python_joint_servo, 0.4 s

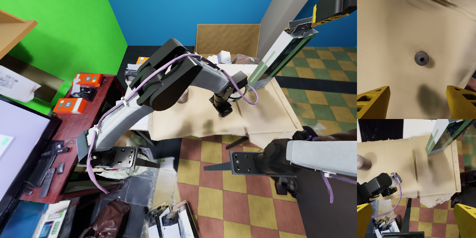R joints -14 77 98 -84 -5 -12, 272 -330 508, 45 -2 -89, -1 -100 2, 93. L joints -59 152 111 -31 1 1, 284 -198 108, 15 -29 -94, -87 -49 1, 64. Camera -37 4 640, 42 4 -91, 5 -100 -2
right.servo_j([-0.237, 1.347, 1.711, -1.468, -0.088, -0.204])
right.gripper.move(0.093)
left.servo_j([-1.030, 2.651, 1.946, -0.533, 0.019, 0.021])
left.gripper.move(0.064)

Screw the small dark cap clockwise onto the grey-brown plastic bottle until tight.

left.servo_j([-1.052, 2.757, 2.096, -0.630, 0.005, -0.003])
